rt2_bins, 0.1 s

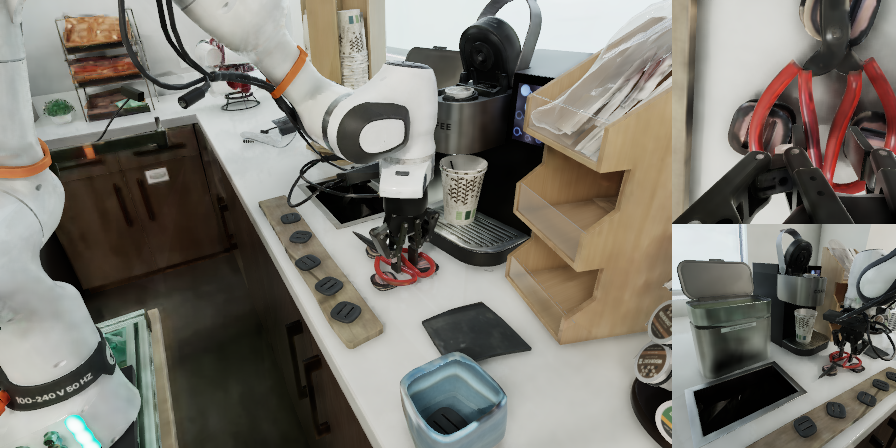R 550 -9 28, -2 0 -100, 99 11 -2, 31. Camera 206 -551 478, 32 81 -49, 91 -42 -9

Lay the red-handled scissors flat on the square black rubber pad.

0 128 128 132 128 128 128 254
